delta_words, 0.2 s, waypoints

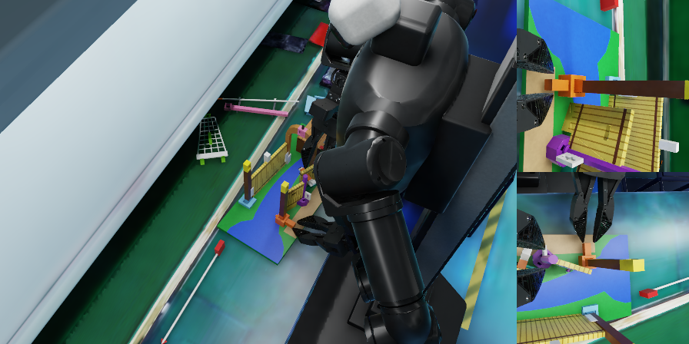R 139 1104 765, -32 86 -40, -79 -1 62, 20. L 108 1226 652, -72 49 49, 57 0 82, 21. Camera 1265, 0 83 56, 100 0 0

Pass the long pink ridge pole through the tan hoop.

R right 0 tipaway 0 close 1 L right 7 up 4 near 3 tipaway 0 open 1
